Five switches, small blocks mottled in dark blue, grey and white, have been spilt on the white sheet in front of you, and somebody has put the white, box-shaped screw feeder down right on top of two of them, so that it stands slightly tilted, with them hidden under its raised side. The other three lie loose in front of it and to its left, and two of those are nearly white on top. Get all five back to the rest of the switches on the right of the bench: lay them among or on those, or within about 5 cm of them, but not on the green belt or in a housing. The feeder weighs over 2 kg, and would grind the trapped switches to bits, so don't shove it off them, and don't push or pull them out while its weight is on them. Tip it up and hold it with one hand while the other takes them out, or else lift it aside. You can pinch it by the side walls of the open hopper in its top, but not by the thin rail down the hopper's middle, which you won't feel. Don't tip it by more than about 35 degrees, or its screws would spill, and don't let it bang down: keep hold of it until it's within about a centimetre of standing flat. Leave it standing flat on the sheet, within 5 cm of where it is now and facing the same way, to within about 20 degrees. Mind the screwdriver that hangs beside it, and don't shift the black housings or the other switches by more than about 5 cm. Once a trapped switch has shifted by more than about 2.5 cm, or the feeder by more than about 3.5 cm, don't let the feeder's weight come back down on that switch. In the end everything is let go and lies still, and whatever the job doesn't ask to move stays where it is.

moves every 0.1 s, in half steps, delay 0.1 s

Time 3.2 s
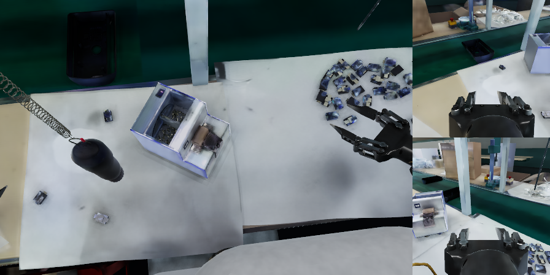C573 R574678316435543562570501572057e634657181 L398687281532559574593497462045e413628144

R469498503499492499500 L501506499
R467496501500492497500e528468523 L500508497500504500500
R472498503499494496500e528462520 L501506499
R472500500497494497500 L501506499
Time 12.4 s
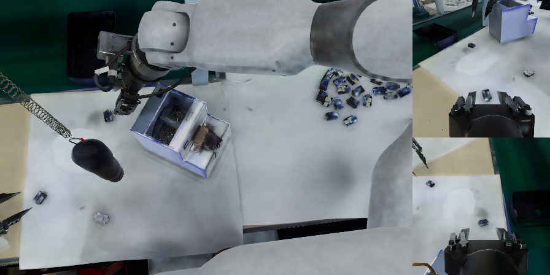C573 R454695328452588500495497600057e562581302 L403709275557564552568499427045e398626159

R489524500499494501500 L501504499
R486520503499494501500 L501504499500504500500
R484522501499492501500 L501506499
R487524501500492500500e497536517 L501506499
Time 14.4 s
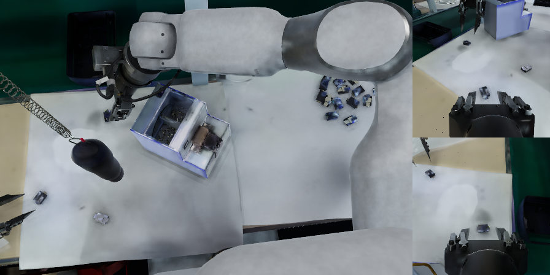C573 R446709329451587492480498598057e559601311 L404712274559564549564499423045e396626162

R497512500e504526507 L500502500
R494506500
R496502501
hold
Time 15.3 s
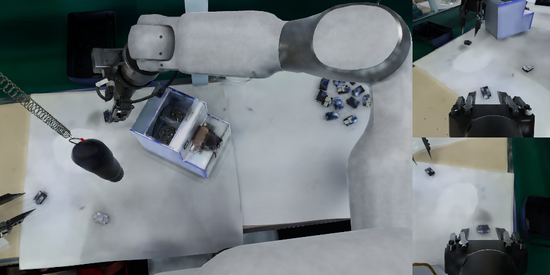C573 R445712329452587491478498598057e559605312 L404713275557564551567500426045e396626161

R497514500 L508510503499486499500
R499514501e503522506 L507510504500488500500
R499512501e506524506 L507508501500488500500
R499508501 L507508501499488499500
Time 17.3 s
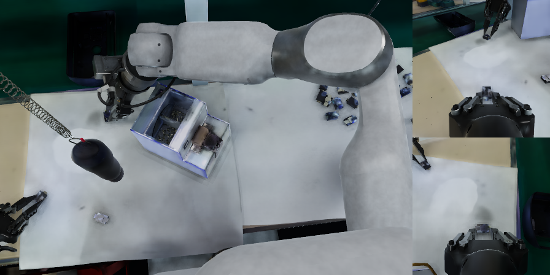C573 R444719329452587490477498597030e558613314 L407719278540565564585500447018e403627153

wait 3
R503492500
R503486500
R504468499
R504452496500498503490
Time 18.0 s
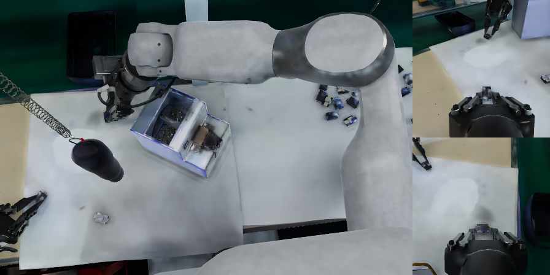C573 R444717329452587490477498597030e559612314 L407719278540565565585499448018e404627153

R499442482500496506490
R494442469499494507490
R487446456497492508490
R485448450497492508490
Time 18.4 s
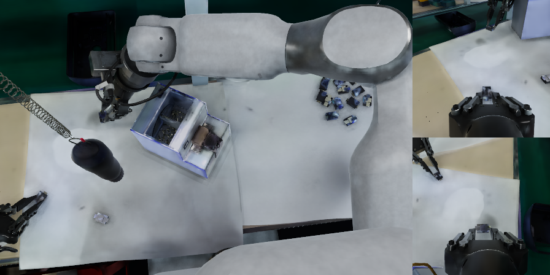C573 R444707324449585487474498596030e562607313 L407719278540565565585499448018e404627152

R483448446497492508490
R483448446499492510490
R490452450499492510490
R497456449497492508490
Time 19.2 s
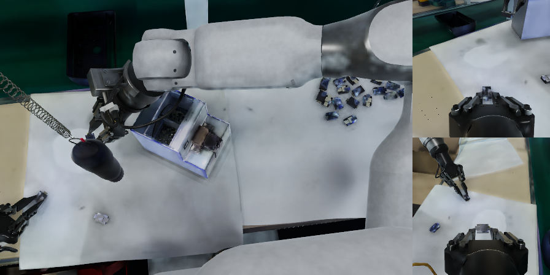C573 R445692305441578481467498595030e574602311 L407719278540565565585499448018e404627152

R562492458499506501490e559470480
R564496459500504503490
R567498459499504501490
R562496458499504501490
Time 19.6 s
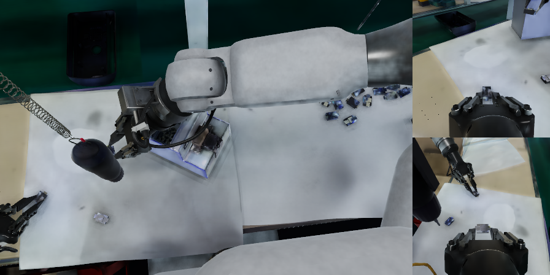C573 R458690296438577483472499596030e588597307 L407719278540565565585499448018e404627152

R564494459500506503490e558472470
R564494459500506503490e558468465
R565496458500504500490
R564496459499504501490
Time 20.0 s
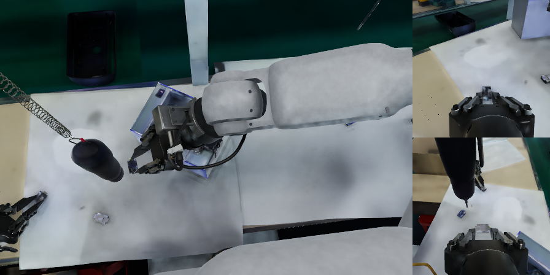C573 R469690290436576485476498597030e600595302 L407719278540565565585499448018e404627152

R564496459499506501490
R562496461500506503490
R562494458500506503490e567492451
R562494461500506503490e567492445
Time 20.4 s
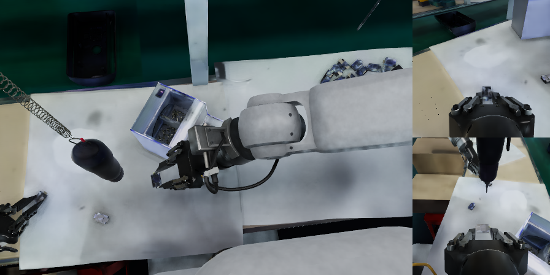C573 R482689282434575488481499598030e614595294 L407719278540565565585499448018e404627152

R562496469499506501490
R561496476499506501490
R562496494500506500490
R562498509500506500490
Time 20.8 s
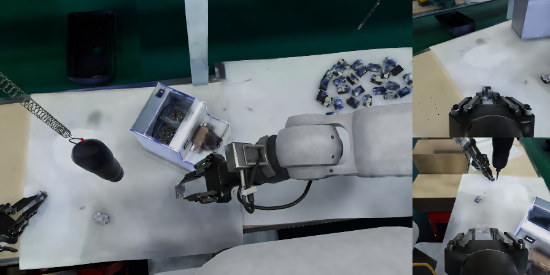C573 R495688277433574490485499599030e628596282 L407719278540565565585499448018e404627152

R559498528501508499490
R558498535501510499490e551516429
R555502544500510500490e543516435
R554504548500508500490
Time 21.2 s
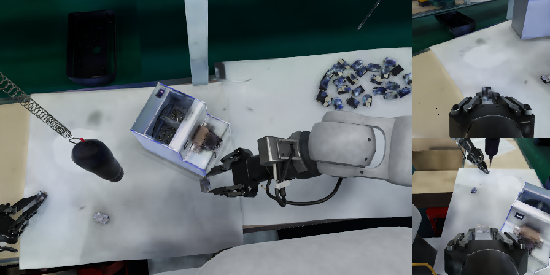C573 R508689282433574494490499599030e640601268 L407719278540565565585499448018e404627152

R551508554503508500490
R548512557503508500490
R548514557500508500490
R547512558500508500490
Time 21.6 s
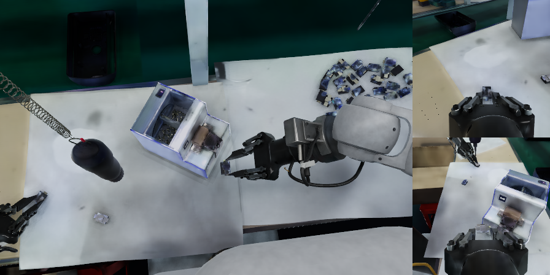C573 R519692293434575497495499600030e647607258 L407719278540565565585499448018e404627152

R547512558500508500490
R547514558501508501490
R548514559501508501490
R549514558500508500490
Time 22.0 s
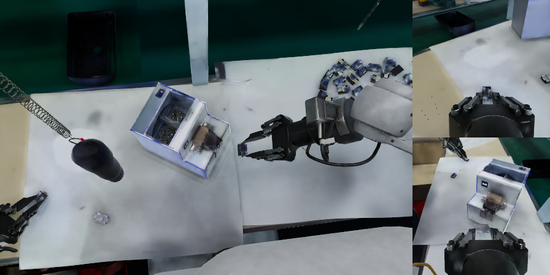C573 R529695304433574500499499600030e649611254 L407719278540565565585499448018e404627152

R549514558500508500490
R548514557500508500490
R548516557500508500490
R551518557500508500490
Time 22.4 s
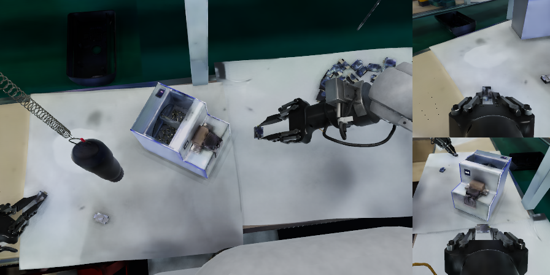C573 R538698315433574503504499600030e649612253 L407719278540565565585499448018e404627152

R552518555500506500490
R549518555501506499490
R551518557501508499490
R551516554500508500490
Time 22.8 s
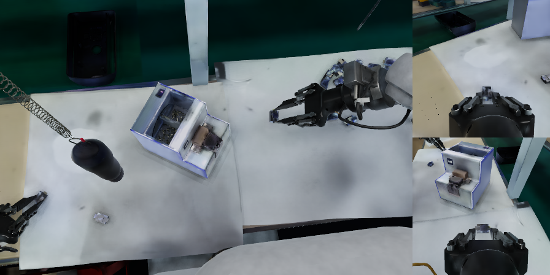C573 R547701324433574506507498600030e649612254 L407719278540565565585499448018e404627152

R551518554500508500490
R549518555499506499490
R551518554499506499490
R551518557501508499490
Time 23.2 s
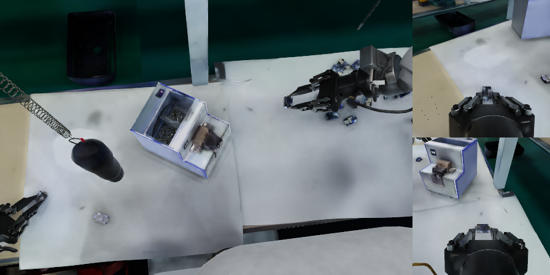C573 R556704335434574508511499599030e647611258 L407719278540565565585499448018e404627152

R551516557500508500490
R549514555500506500490
R552516558501508499490
R549516552501508499490
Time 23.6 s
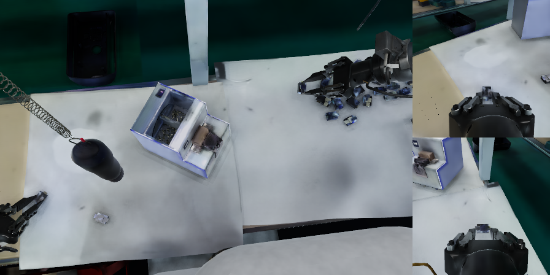C573 R566708345434574511516499599030e645609263 L407719278540565565585499448018e404627152

R531508534
R524512527
R521518527500502500490
R523520526
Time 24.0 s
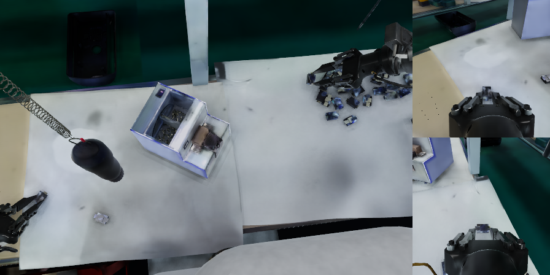C573 R573711352435575513518498598030e643609268 L407719278540565565585499448018e404627152

R514510514
R507510507
R503514506
R503516506
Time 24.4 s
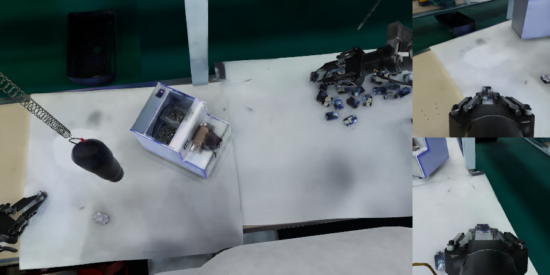C573 R575714355435575514519499598030e641610271 L407719278540565565585499448018e404627152

R501512507500502500490
R501510507
R501510504
R501510504
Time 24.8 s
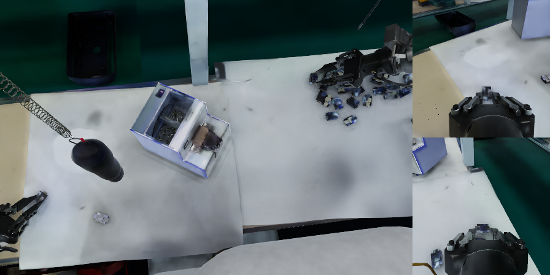C573 R576717355435575514520499598030e640610272 L407719278540565565585499448018e404627152

R501508504
R500504506501502501514
R499502504501502501514
R500500500500500500512
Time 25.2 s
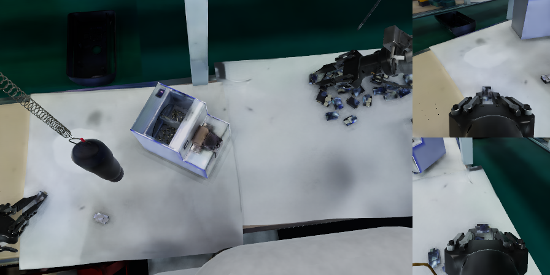C573 R576719356435575514520499598035e640611273 L407719278540565565585499448018e404627152

hold
hold
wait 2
R500490503 L499492499
R500484503 L499486496
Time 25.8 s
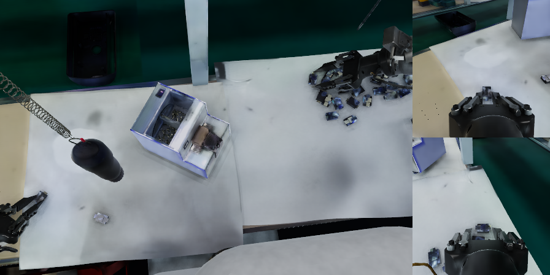C573 R576718356435575514520499598042e640611273 L407719278540565565585499448018e404627152

R496474496 L503474494500502500490
R493468487 L509466492500504500490
R487474482500498503500 L514472492500506500490
R486484477 L520482492500506500490
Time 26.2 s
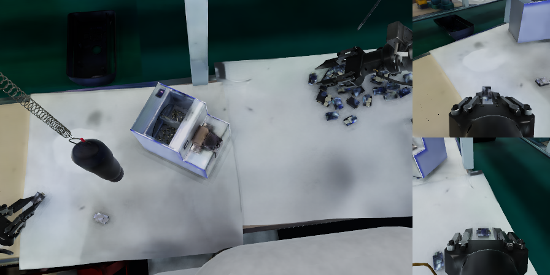C573 R575713355435575515520498598042e642610270 L408714277541565564584499446018e406626150

R486490475499496501500 L523488494500506500490
R486490477 L520490494500506500490
R486496477 L521494496500508500490
R484500476500498503500 L524498496500508500490e503510497
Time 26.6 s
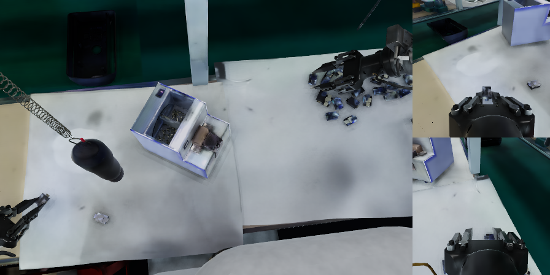C573 R572711350434574513518499598042e644610266 L413712275544565562582499443018e407626149

R482500473 L528498497500510500490e503510497
R484500473501496501500 L530498496500510500490
R484500476 L524500496500508500490
R486500477499498501500 L527500496500508500490
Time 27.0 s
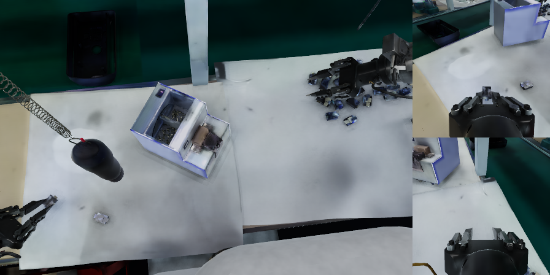C573 R569711345433573512516498599042e645611263 L418711275548565559578499438018e407627149

R483500475499496501500 L530502496500510500490
R484500473 L533502496501510499490
R484500473500498503500 L533502496500510500490
R484500476 L527502496500508500490
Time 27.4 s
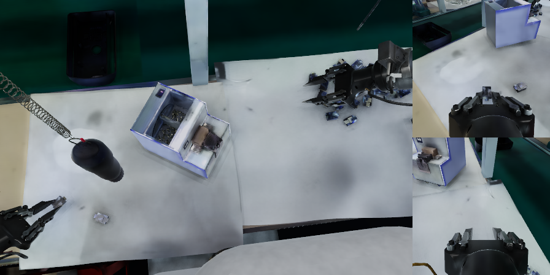C573 R566710341432573511514499599042e646612261 L423712274550565557575500434018e407627150

R484502476499496501500 L528500497500508500490
R483500475 L530500496500510500490
R483500475501496501500 L531500494500510500490
R483500475 L531502494499510499490
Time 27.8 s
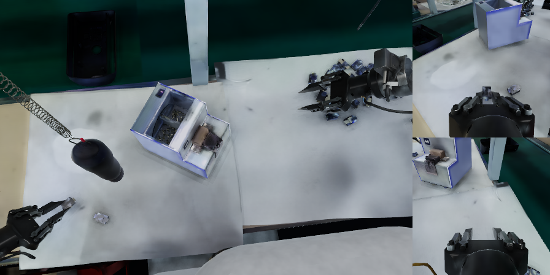C573 R563710337431572509512499599042e648613258 L428711274553565554571500430018e406626150

R484500476 L528502494499510499490
R484500476499498501500 L527500496500510500490
R483500475499496501500 L530500496500508500490e497508503
R484500473500496503500 L531500494500510500490e496508504
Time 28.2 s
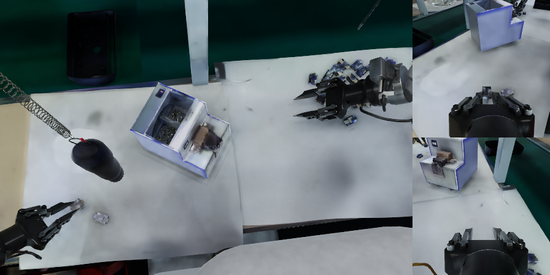C573 R560710332430571508510499599042e649614255 L433712273557565551567499426018e405626152

R484500473 L530500496500510500490
R484500476 L525500497500508500490
R484500476499498501500 L528500497500508500490
R483500475499496501500 L530502496500510500490
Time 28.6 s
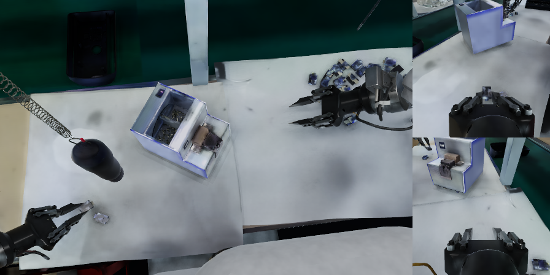C573 R557710327429570507509499600042e650616253 L438712272559565548563499422018e404627152

R484500473 L530500496500510500490
R483500475500496503500 L530500496500510500490
R484500476 L527500496500508500490
R484502476e506514486 L527502496500508500490
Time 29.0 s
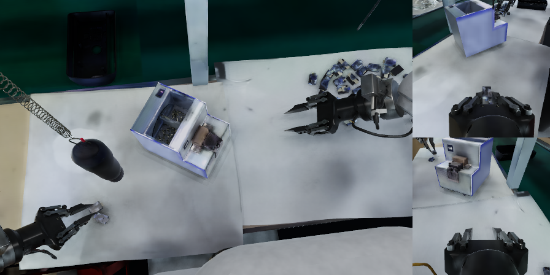C573 R553710322428569506506499600042e651618251 L444712272562565544558500419018e402627154

R484500473499498501500 L528502494500510500490
R482498473 L531502494499510499490
R484500473500496503500 L531500494499510499490
R484500476 L527500496500508500490
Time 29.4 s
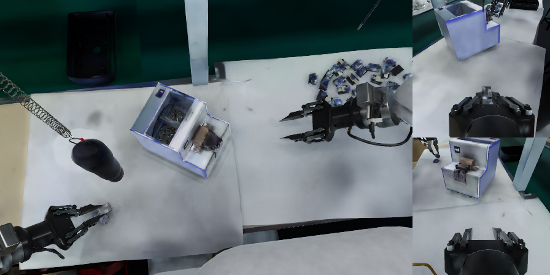C573 R550710318427569504505499600042e652620248 L449712271565565540553499415018e400627156

R484500476 L527502496500508500490
R483500475499496501500 L528502494500508500490
R482500473 L528502494500510500490
R484502473 L528500494500510500490
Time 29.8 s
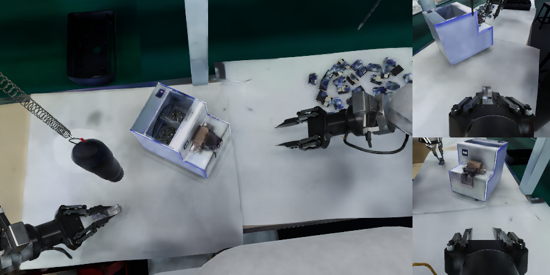C573 R547709313426568503502499600042e652622246 L455712270567565536548499412018e398627159

R484502473499498501500 L525500497500508500490
R484498476500496503500 L525500497500508500490
R484500476 L527502496500510500490
R482500473499496501500 L530502496500510500490
